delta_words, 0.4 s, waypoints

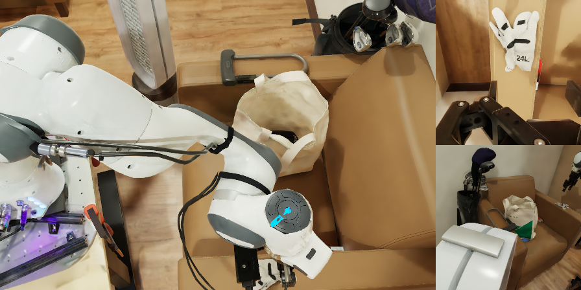R 137 959 205, 10 100 0, -5 0 100, 77. Camera 1112, -1 89 46, 100 1 0

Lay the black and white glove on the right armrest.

R right 2 down 2 near 1 tipaway 0 open 1
